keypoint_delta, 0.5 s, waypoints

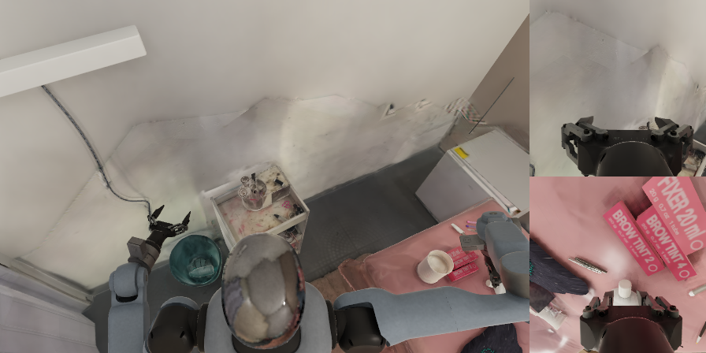R 784 1116 289, 38 87 -30, 25 21 94, 40. L -336 971 513, 26 27 93, 96 -3 -26, 103. Camera 1398, -2 83 55, 100 2 0

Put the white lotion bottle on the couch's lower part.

R477412520501499496503501504
